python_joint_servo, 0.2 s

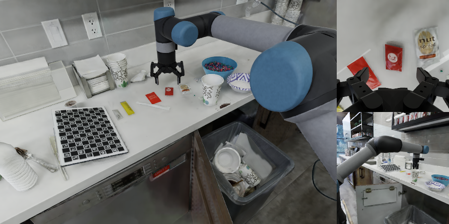R joints -180 -35 38 -93 -90 34, 838 135 60, -1 0 -100, -56 -83 0, 85. Camera 179 514 524, 67 -38 -64, -52 -85 -5
arm.servo_j([-3.140, -0.613, 0.671, -1.626, -1.571, 0.594])
arm.gripper.move(0.085)

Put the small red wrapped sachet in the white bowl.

arm.servo_j([-3.143, -0.606, 0.678, -1.639, -1.571, 0.591])
arm.gripper.move(0.048)
